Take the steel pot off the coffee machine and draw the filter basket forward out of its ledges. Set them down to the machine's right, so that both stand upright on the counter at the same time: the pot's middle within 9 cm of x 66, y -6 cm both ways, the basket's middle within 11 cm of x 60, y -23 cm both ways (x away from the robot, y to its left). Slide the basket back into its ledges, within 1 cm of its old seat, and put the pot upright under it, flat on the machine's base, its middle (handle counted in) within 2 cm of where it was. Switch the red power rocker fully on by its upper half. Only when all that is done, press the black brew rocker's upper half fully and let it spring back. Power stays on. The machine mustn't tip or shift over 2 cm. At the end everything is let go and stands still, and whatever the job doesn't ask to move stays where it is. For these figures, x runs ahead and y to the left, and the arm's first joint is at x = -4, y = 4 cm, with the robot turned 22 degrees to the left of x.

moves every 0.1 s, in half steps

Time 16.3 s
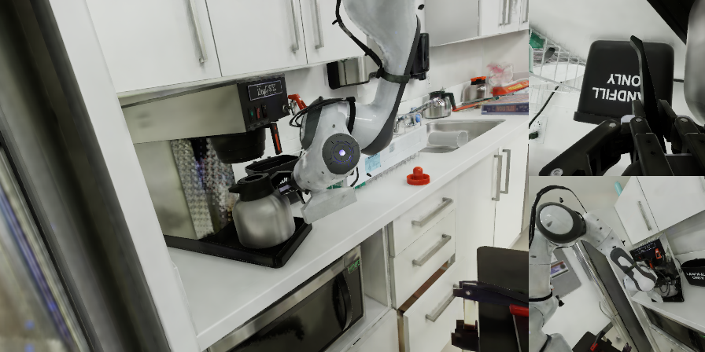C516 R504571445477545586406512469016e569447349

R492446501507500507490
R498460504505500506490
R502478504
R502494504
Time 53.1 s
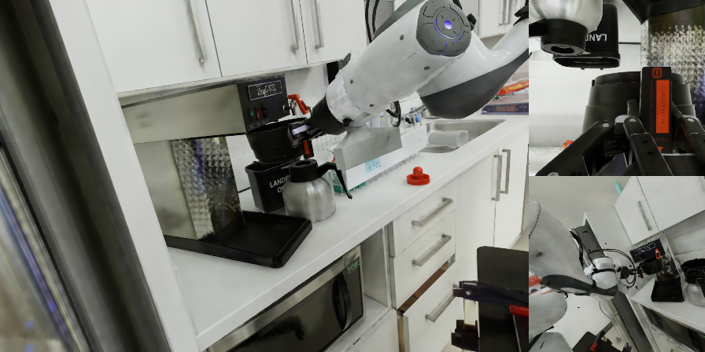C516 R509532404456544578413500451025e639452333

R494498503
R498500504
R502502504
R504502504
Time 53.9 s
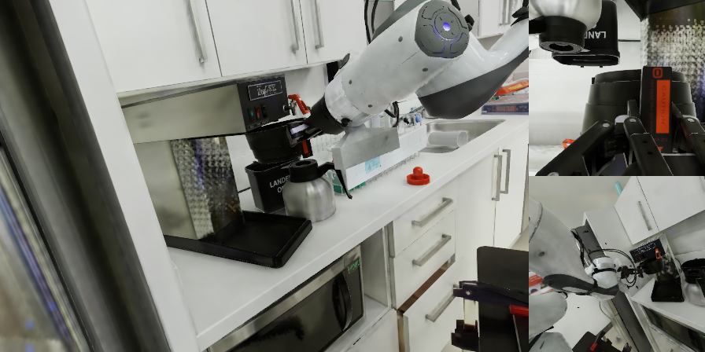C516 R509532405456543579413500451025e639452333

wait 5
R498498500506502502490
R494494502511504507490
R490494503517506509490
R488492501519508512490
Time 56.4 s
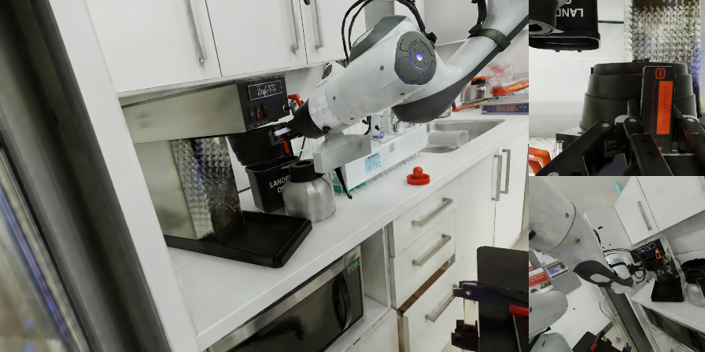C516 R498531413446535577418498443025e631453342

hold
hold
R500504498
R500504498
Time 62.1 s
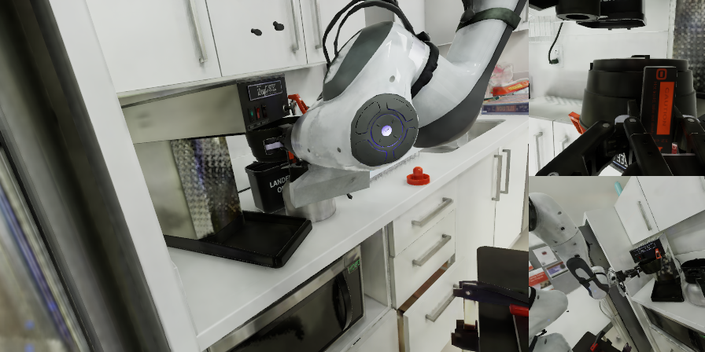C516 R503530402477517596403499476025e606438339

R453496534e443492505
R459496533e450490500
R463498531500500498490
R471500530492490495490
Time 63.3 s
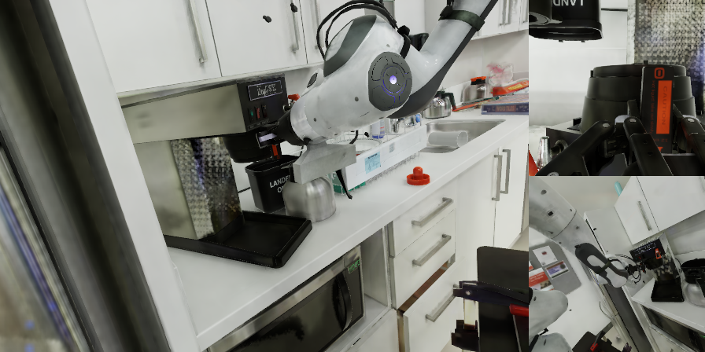C516 R492531414450530581415500448025e612439338

R501510532485458487490
R501512534485458489490e621628572
R503510534485456491490e624646580
R504508526488466495490
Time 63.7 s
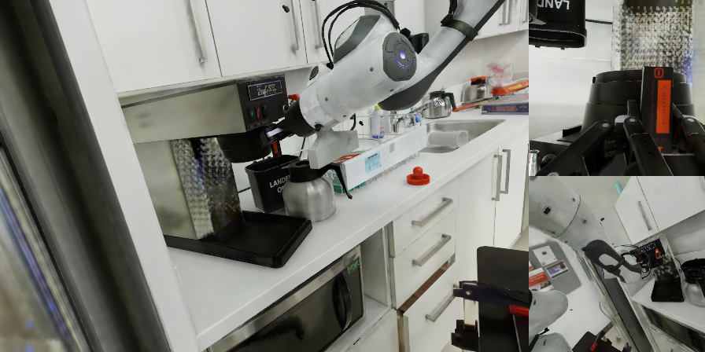C516 R492531419439538569426502433025e621447343

R502508524490470499490
R498508520494474500490e562604547
R498504520494474498490e545588538
R494504520496476498490
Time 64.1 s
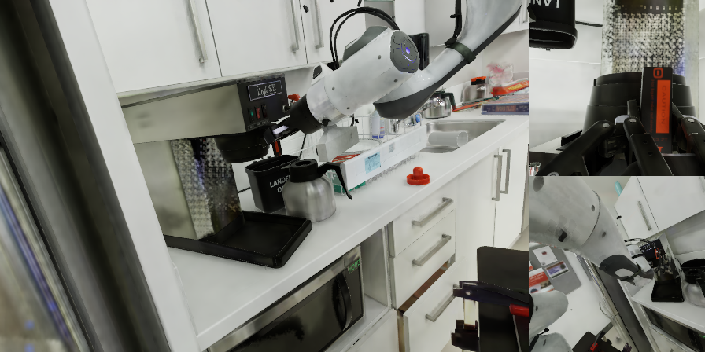C516 R492532421432540561434501425025e629459349

R492504519494476498490
R490506519492478497490
R491504515492482497490e510552527
R493504509494488498490e510544519
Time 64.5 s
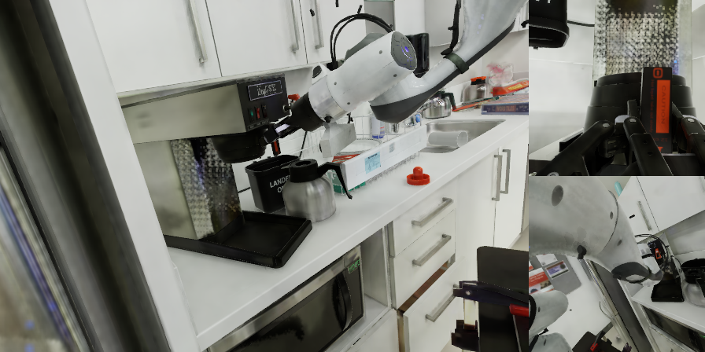C516 R491532424427541555440501420025e630465353

R498504506494492498490
R500506502494494500490
R502504500494494500490
R502504500496494500490
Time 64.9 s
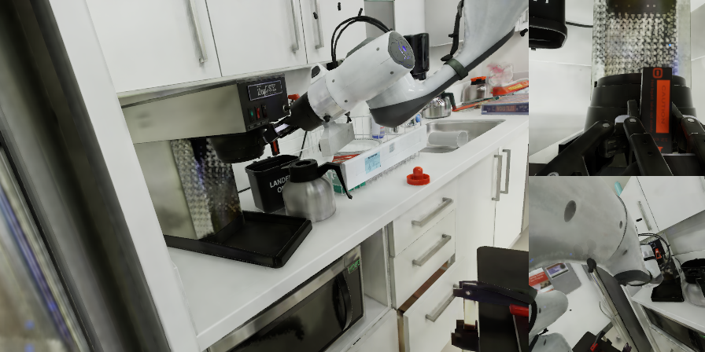C516 R491532424427542554441500419025e631468354

R502504500496494500490
hold
hold
hold
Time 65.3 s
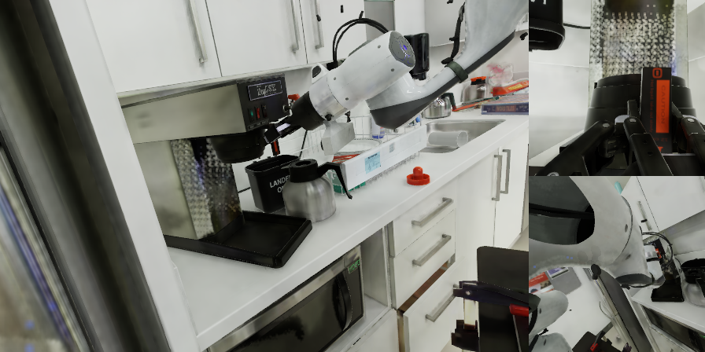C516 R491533425426542552443500418025e632470354

hold
hold
hold
R500500498500502500516
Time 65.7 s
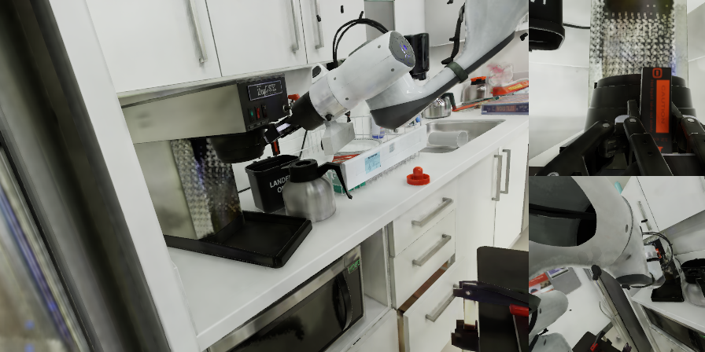C516 R491533425426542552443500418025e632470354

R500500498500502500516
R500500498500502500516
R498498498500502500509
R498494498
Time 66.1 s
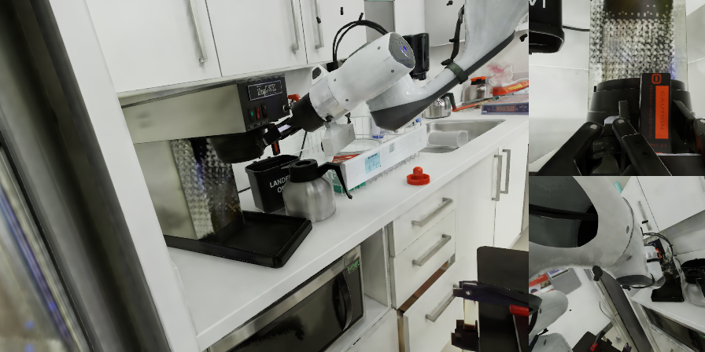C516 R491534424426543551443499418041e632470355

R500494498
R500494500
R500494500
R500494500
R502494500
R502496500
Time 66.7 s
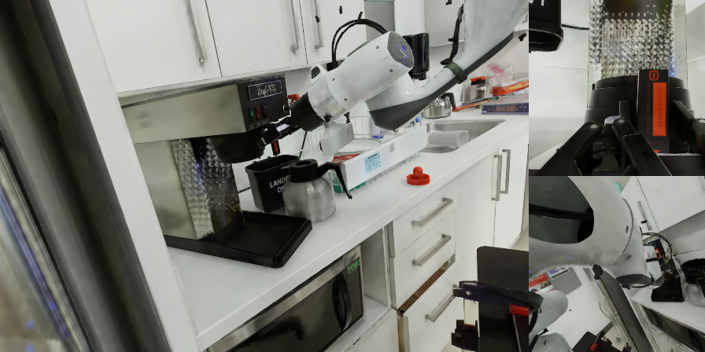C516 R490533424426542552443499418041e632470354

R523512488497500492500
R544526474491500485500
R567540463486502479500e508438454
R584552455484502473500e507424444
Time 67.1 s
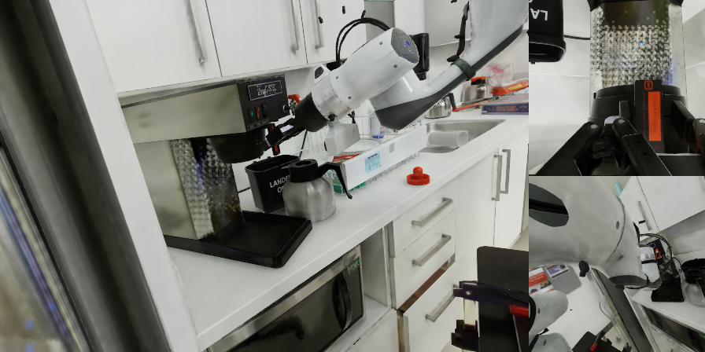C516 R494535422428547551441497420041e633467352

R582550457488502473500
R583552463488506475500
R583550469488510475500
R579548494486524477500
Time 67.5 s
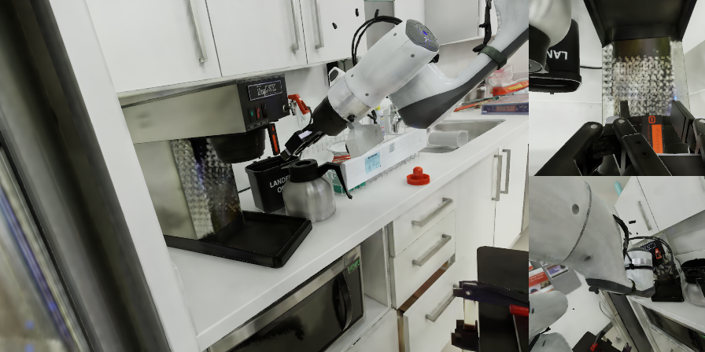C516 R504542417435556551437497422041e635460346

R577544516488536479500
R569538536489544483500
R561530543491548485500
R554524547491550489500
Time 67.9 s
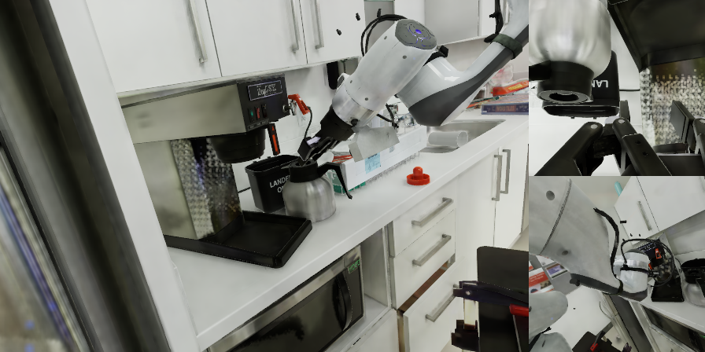C516 R515549422453566559420497440041e632454342

R550520546493550491500
R544518546495548492500
R538518545499546492500
R532520545503546492500
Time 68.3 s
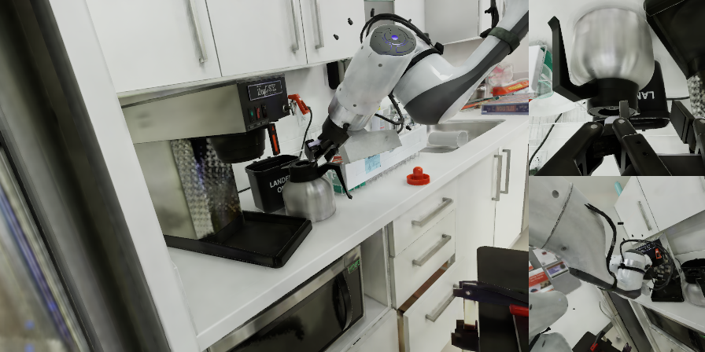C516 R524553429473569567407499463041e629451342

R530524545505546492500
R529530542509546491500
R526534544513546491500
R522534548517546491500
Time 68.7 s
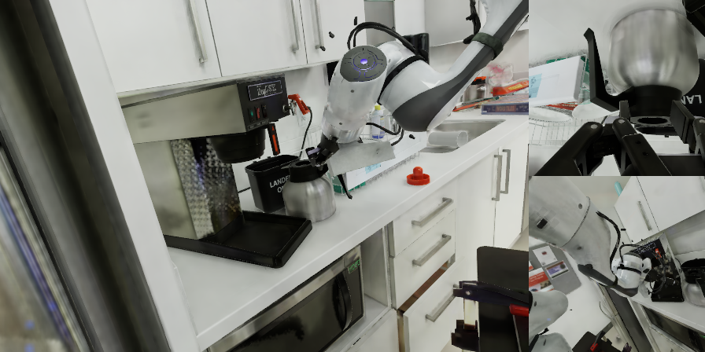C516 R530558434494567574401505488041e623451346

R518536550521546490500
R514536547523546490500
R510540545525544490500
R499532532516530495500
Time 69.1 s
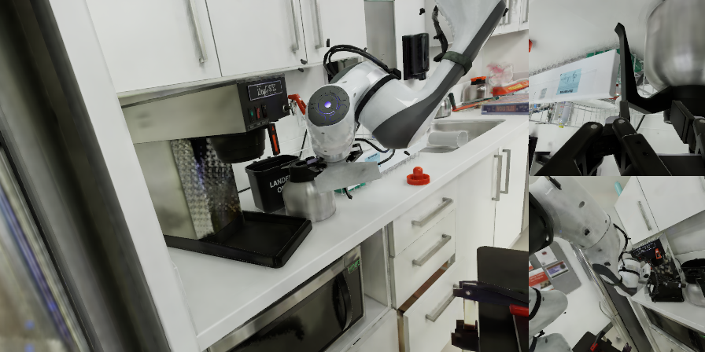C516 R535562440518556581402512513041e612453353

R496538528512526497495
R500542528510526497495
R504546526508526497500
R495544518504518498500
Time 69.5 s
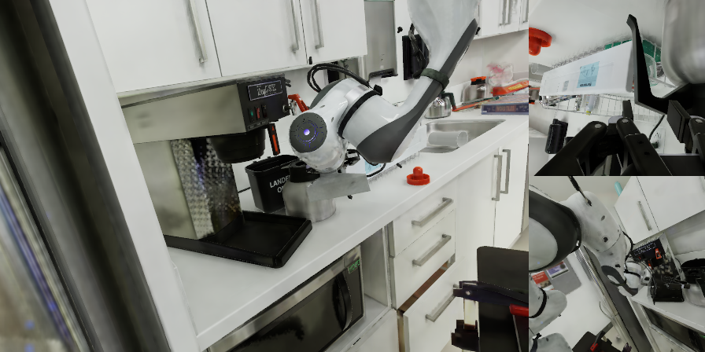C516 R537563444529548583404513526035e606457358

R491544513502516498500
R493542511502514498500
R495542512502514498500
R493544511500514498500
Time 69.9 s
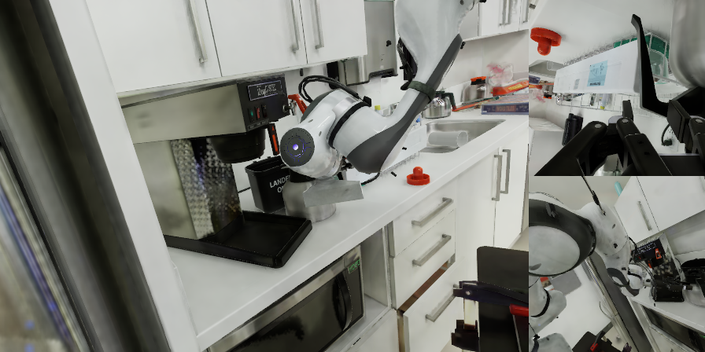C516 R538566446536544582407513534035e602461362

R493546511500514498500e456540528
R491546509500514496500e456540528
R489542507500510498500
R486536503498506498500
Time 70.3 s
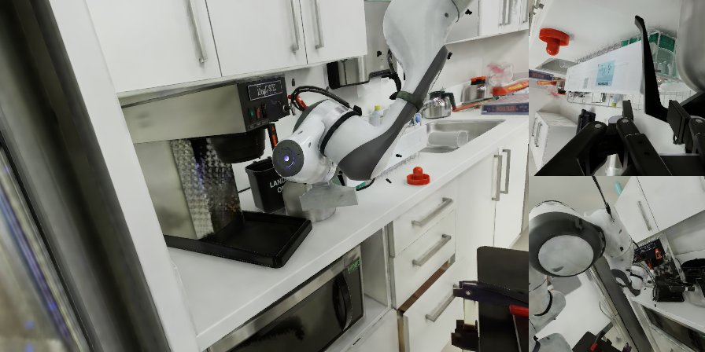C516 R539568448543540581410513542035e597464364

R486534499
R490532497494500500500
R490532497492500499500
R490532495492500499500
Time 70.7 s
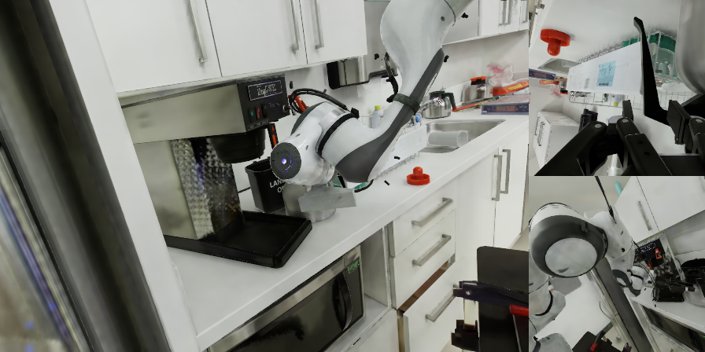C516 R539569448544540580410513543035e596465365

R488530497494500502500
R488522499
R492514501
R496504502
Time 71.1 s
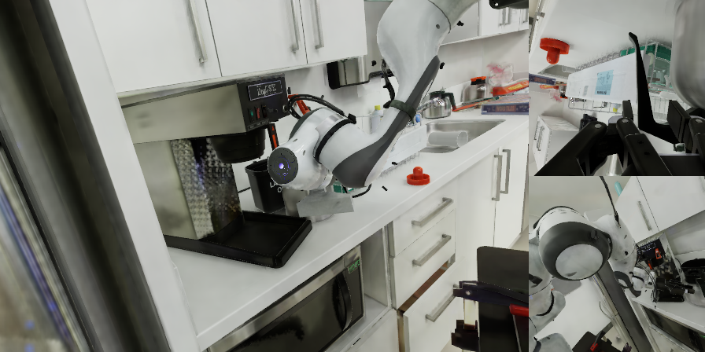C516 R538572447544542579411513543035e595467366

hold
hold
hold
hold
hold
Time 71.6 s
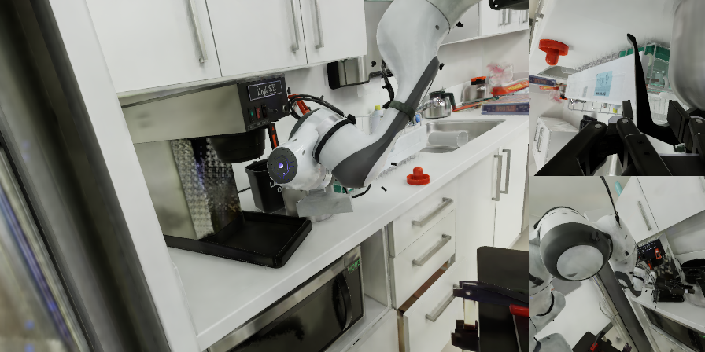C516 R537572447544542579410513543035e595467366

R502496500
R504496500
R504496500
R515506517500496498500
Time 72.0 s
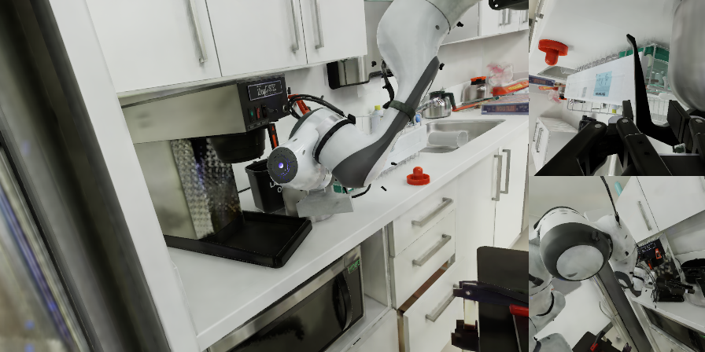C516 R537572447544542579410513542035e595468366

R523514532
R529518542500494498500
R521514540502494500500
R515512537504494500500
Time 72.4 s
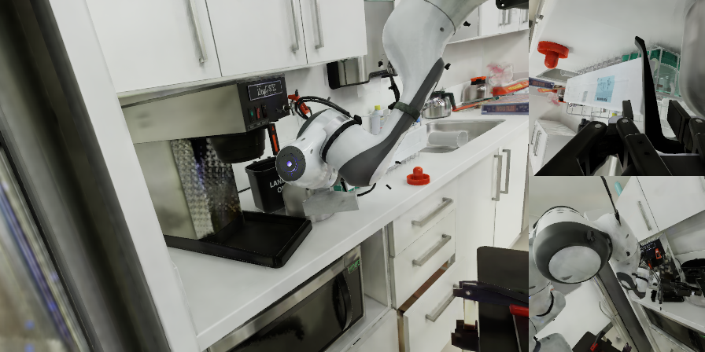C516 R542575452544544579410514542035e597468366

R507512533504494500500
R504512530504494498500
R502514526504494498500
R500516524
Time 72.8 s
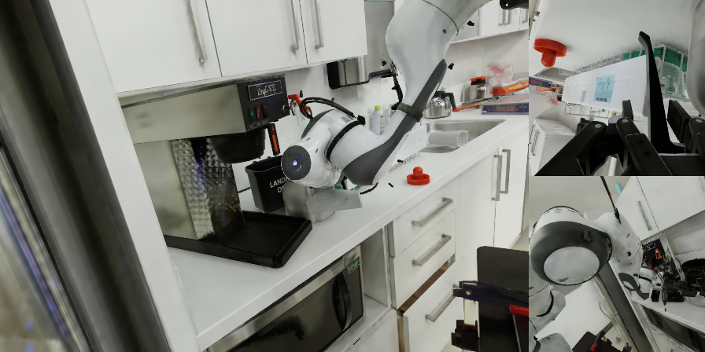C516 R544575455543543579410515541035e598468366

R498518524
R498518524
R496520522
R495518518
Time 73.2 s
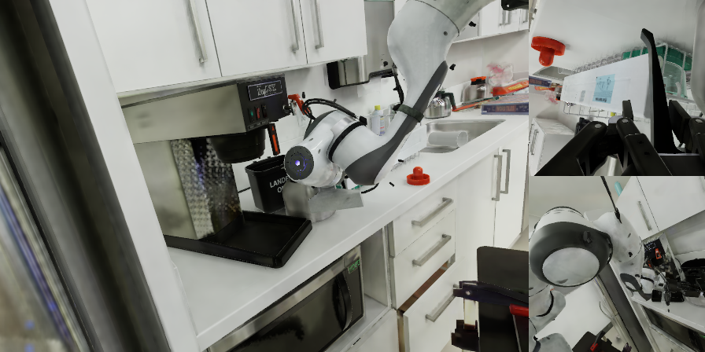C516 R545576457543543580410515541035e598469367

R491518511
R489516509
R489514507
R489514507
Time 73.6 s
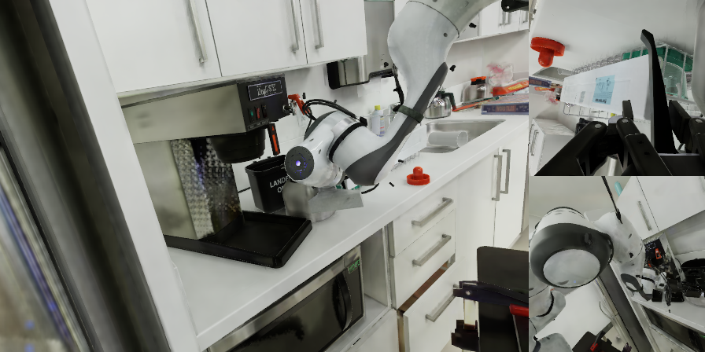C516 R545576458543543580410515541035e598470367

R489514507
R492514505
R496510504
R498504502
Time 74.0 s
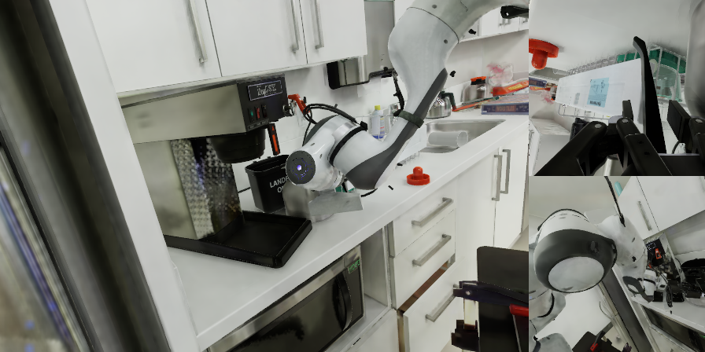C516 R544578459541542581409514539035e598471368

hold
hold
hold
R502498500500502500465
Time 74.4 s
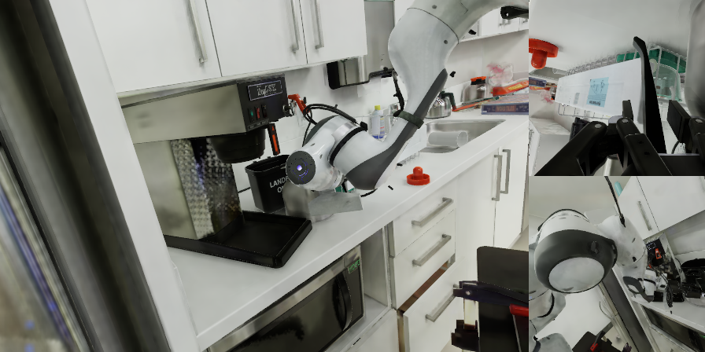C516 R544578459541542581409514539034e599472368

R502498500500502500465
R502498500500502500468
R500498498500500500477
R500496496500500500485
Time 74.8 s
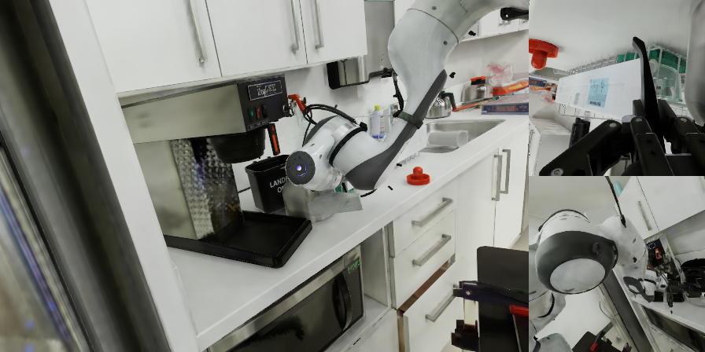C516 R544578459541542581409514539016e599472368

R500496496500500500485
R500496496500500500485
R500496496
R500498496
R500498496
R500498496
R502480496
R504464494502500502490
R508446495
R510430497504502504490
R514414499505502506490
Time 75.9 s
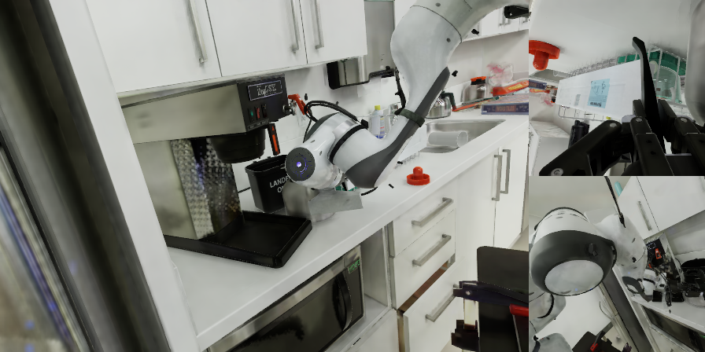C516 R544577458541544580409515539016e600471367

R516402503507502507490
R513408507510500505490
R509420509510500505490e497432466
R505434508510498505490e490442471
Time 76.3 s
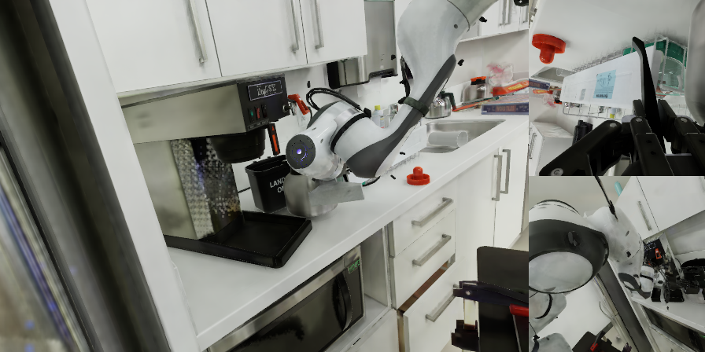C516 R546572457542545579409514540016e603468365

R501444510510498505490
R501448512510498505490
R503450512510500505490
R505450514510500505490
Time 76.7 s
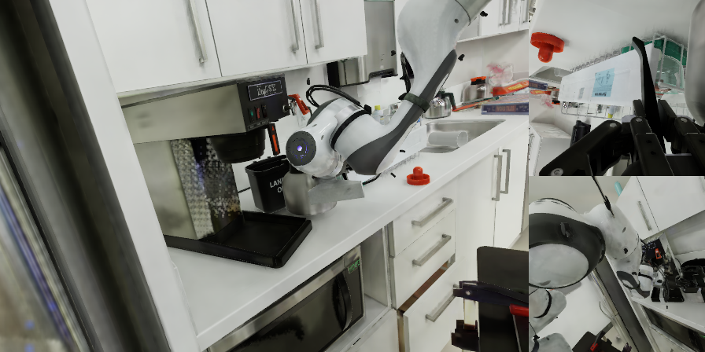C516 R545571457541545579409514539016e602466365

R507454513510500503490
R507462511510500501490
R507476509506500500490
R504490504
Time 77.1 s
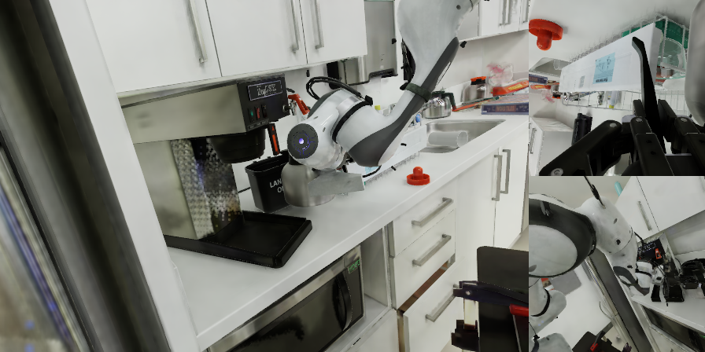C516 R546565458540542581409511539016e602461362

hold
R500508500
R498508500
R498508502
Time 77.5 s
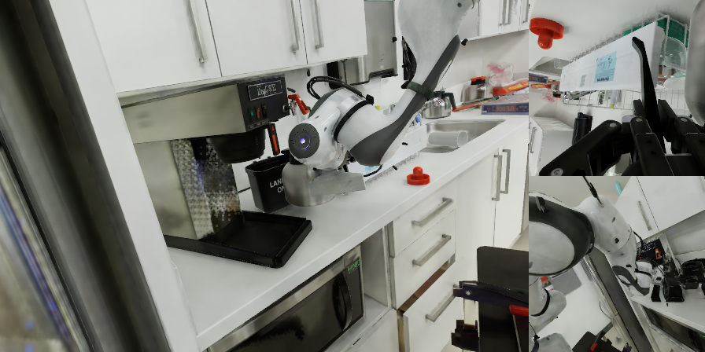C516 R546565458540542581409511539016e601461362

R496506504
R496504504
R496504504
R496504504
R496504504
R496504504
R496504504
R496502504
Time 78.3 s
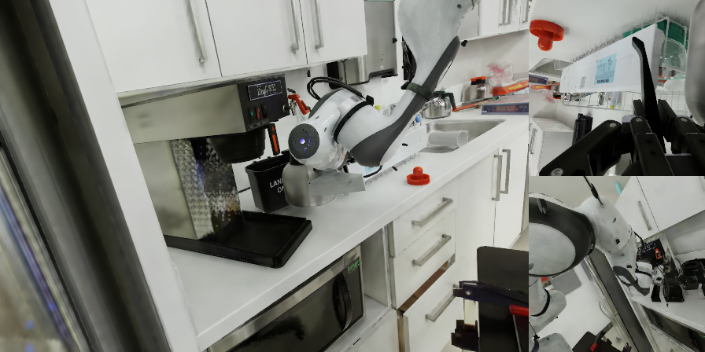C516 R546565458540543581409511539016e602461362

R496500504
R496498502
R496498502
hold
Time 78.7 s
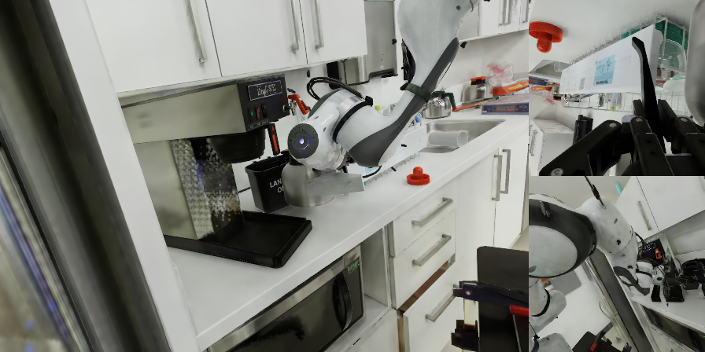C516 R546566458540543581409510540016e602462362

hold
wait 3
R473498492502486498490
R443498481502470498490
R445500479500472498490
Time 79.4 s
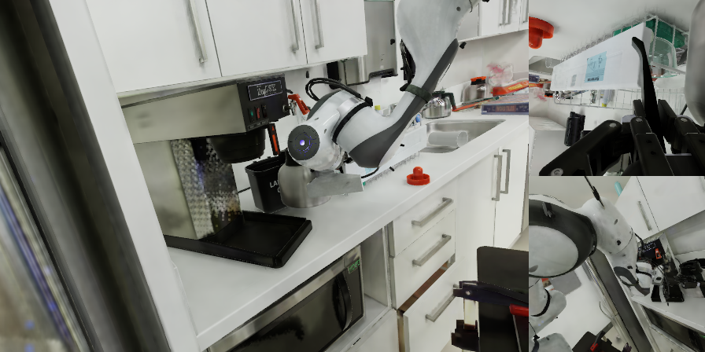C516 R542565458535542584406510534016e601462362

R432502470500464500490
R426498468500460500490
R444496473500466500490
R452494474500470500490e495470482
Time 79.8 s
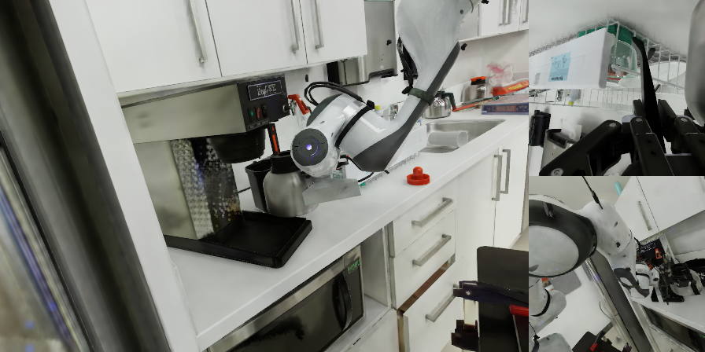C516 R531567455520543588402510518016e601462362

R460490477500472498490e495468482
R458488478500470498490
R456486476502468498490
R442486471502462498490
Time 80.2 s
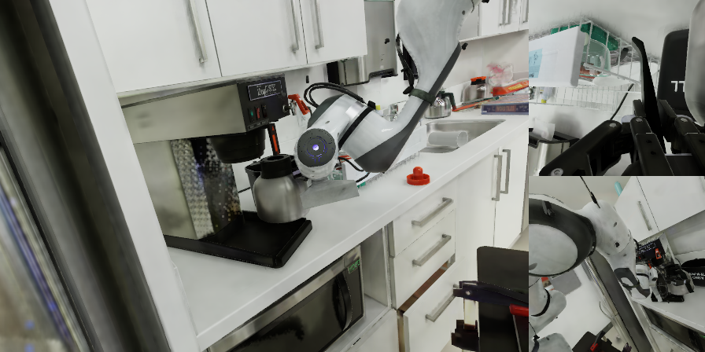C516 R522567453508543590401510504016e601461362

R431488466502456500490
R448490472500464500490
R446490470500464500490e482464478
R442490469500464498490e478464480
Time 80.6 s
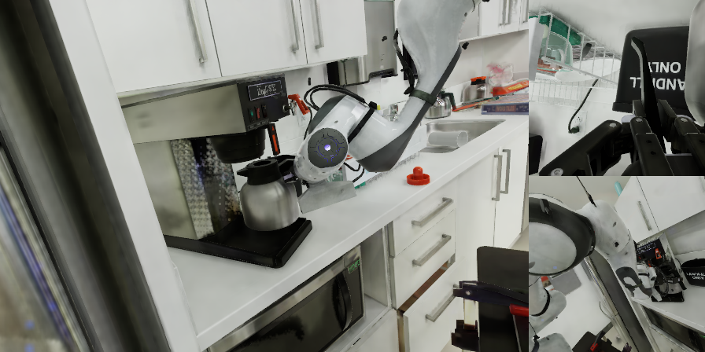C516 R512567449491543590402510485016e601461362

R456488474502470498490
R456496478502474500490
R457504482502476502490
R469508487500482502490e473482492
